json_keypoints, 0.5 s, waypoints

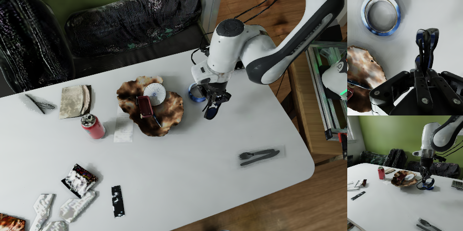R 563 169 122, 1 6 -100, -89 45 2, 7. Camera 674 623 881, 3 -46 -89, -100 -7 0
{"arm": {"points": [561.6, 161.2, 242.2, 574.9, 162.7, 122.2, 551.1, 174.7, 122.7]}}

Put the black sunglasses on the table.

{"arm": {"points": [529.5, 170.4, 203.9, 543.1, 176.3, 84.4, 525.1, 185.4, 84.5]}}
